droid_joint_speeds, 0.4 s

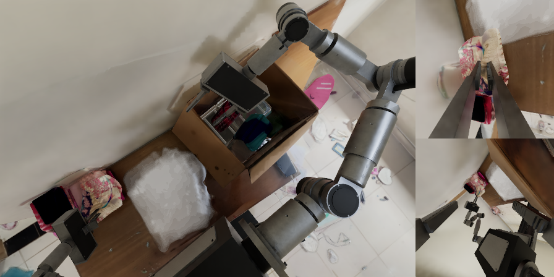R joints 7 23 14 -98 132 78 82, 352 -275 524, 7 74 -67, -70 -44 -56, 90. L joints -106 -71 135 -140 -23 111 47, 369 259 239, 31 -24 -92, -89 28 -37, 9. Camera 208 -180 1114, 14 -10 -98, -62 -79 0

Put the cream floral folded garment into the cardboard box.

[0.03, 0.63, -0.37, -0.14, -0.39, -0.78, 1.52, 0.01, -0.47, -0.26, -0.31, 0.08, -0.24, 0.09, -0.31, 1.00]
